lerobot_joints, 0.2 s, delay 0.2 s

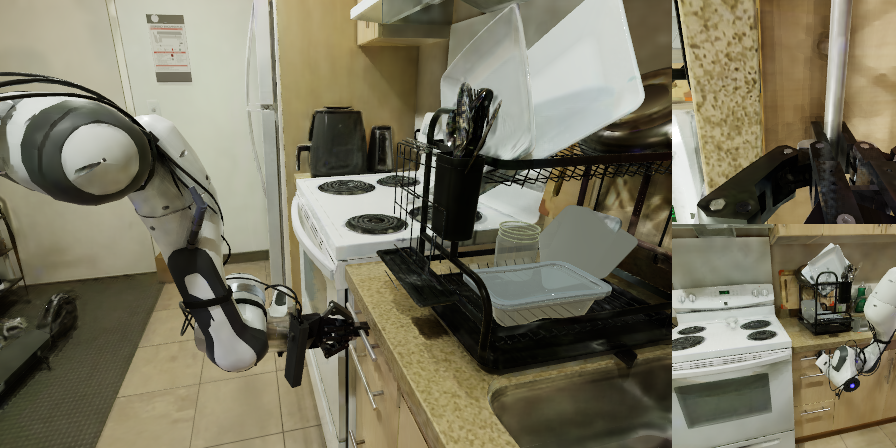R joints 2 58 4 -99 -134 114 72, 757 -72 -87, 79 -59 -15, -12 9 -99, 13. Camera 189 -483 411, 71 61 -34, 65 -76 -1
{"j1.pos": 2.2, "j2.pos": 58.1, "j3.pos": 4.3, "j4.pos": -98.7, "j5.pos": -134.3, "j6.pos": 113.5, "j7.pos": 72.4, "grip.pos": 14}

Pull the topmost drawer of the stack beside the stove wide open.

{"j1.pos": 6.6, "j2.pos": 51.6, "j3.pos": 7.5, "j4.pos": -113.2, "j5.pos": -129.4, "j6.pos": 105.9, "j7.pos": 75.9, "grip.pos": 0}
